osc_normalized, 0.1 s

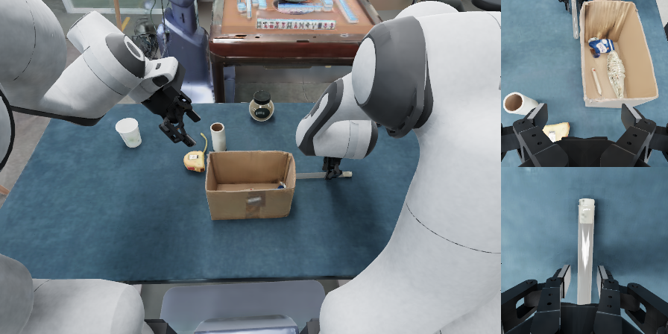R 498 -286 30, 4 -2 -100, -100 -5 -3, 32. L 468 115 237, -1 -54 -84, -100 2 0, 84. Camera -85 -18 779, 62 -2 -78, -1 -100 2

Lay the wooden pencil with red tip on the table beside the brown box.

[-0.003, -0.002, 0.107, 0.000, 0.000, 0.000, 0.26, 0.000, 0.000, 0.000, 0.000, 0.000, 0.000, -1.00]
